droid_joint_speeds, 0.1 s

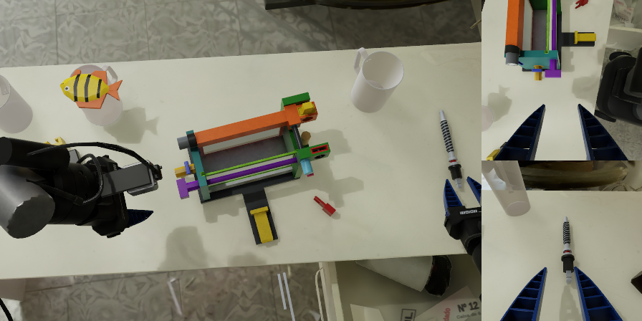R joints -14 -74 61 -93 67 26 53, 411 -382 48, 84 12 -53, 14 -99 -1, 38. L joints -25 78 -27 -117 90 61 128, 342 201 182, 15 -48 -87, -96 -29 0, 45. Camera 138 31 1125, 28 1 -96, 2 -100 0

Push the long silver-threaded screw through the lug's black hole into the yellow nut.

[0.04, 0.07, -0.03, 0.17, 0.35, -0.04, 0.31, 0.62, 0.00, 0.00, 0.00, 0.00, 0.00, 0.00, 0.00, 0.56]
